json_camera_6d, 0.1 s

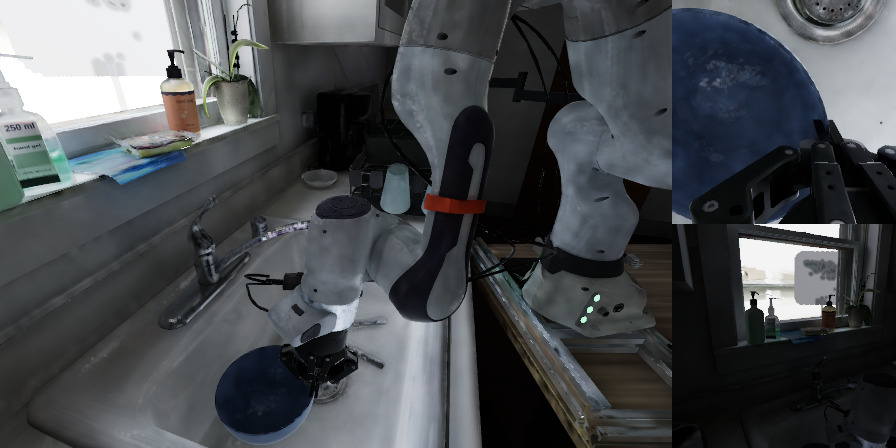R -38 283 547, -14 90 42, 99 14 4, 4. Camera 433, 0 -88 -47
{"arm": {"position": [-0.038, 0.283, 0.547], "rotation": [0.020, -0.418, 0.908, 0.990, 0.136, 0.041], "gripper": 0.004}}

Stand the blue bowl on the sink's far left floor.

{"arm": {"position": [-0.055, 0.324, 0.566], "rotation": [0.031, -0.429, 0.903, 0.988, 0.151, 0.038], "gripper": 0.000}}
